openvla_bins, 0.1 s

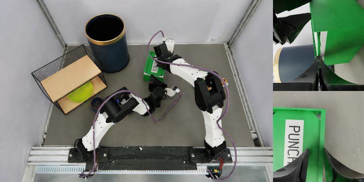R 164 -170 1078, 16 -34 93, 98 16 -10, 30. L 98 -84 1052, 19 -80 57, 1 58 81, 0. Camera 965, -3 -48 -87

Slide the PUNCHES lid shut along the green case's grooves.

127 129 128 128 128 128 88 128 128 128 128 128 128 0
